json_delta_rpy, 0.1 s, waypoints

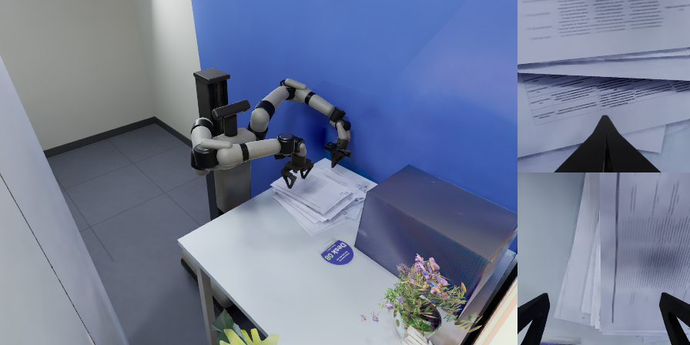R 367 86 133, 1 -1 -100, -14 99 -1, 89. L 340 358 83, 3 -41 -91, -100 -5 -1, 0. Base. Camera 1122 -737 933, -64 52 -56, 63 77 0

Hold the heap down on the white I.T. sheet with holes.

{"right": {"position": {"x": 0.1, "y": 0.0, "z": 0.3}, "rotation": {"roll": -0.4, "pitch": -0.2, "yaw": -0.5}}, "left": {"position": {"x": 0.1, "y": 0.3, "z": -0.6}, "rotation": {"roll": 0.0, "pitch": -0.4, "yaw": 0.2}}, "base": {"forward": 22.2, "left": 3.7, "turn_left": 0.0}}
